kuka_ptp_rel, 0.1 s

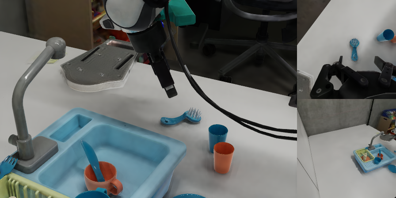R joints -26 58 0 -78 -23 122 -44, 579 -349 101, -30 -20 -93, -57 82 0, 88. Camera 238 503 645, 35 -77 -53, -91 -42 0

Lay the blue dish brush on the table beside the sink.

END
